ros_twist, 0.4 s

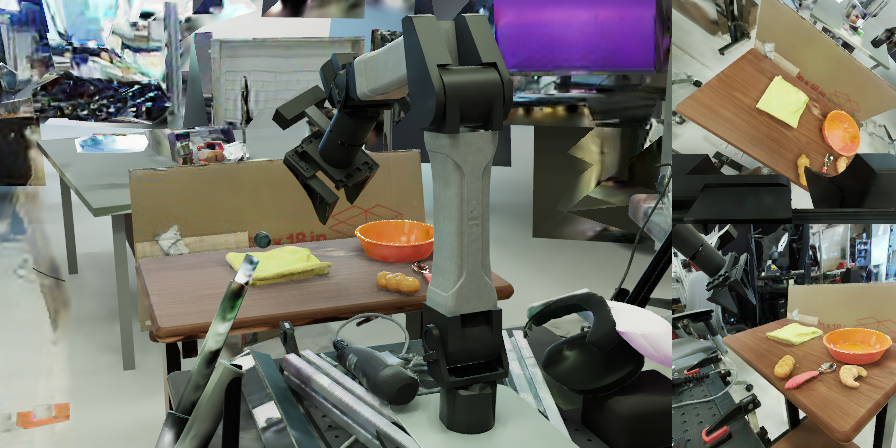R 433 27 159, 65 15 -74, 51 -81 29, 65. Camera -768 369 501, 92 -26 -28, -27 -96 0

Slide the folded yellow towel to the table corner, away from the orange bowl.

twist: {linear: {x: 0.094, y: 0.031, z: -0.072}, angular: {x: -0.37, y: 0.07, z: 0.60}}
gripper: {position: 0.051}
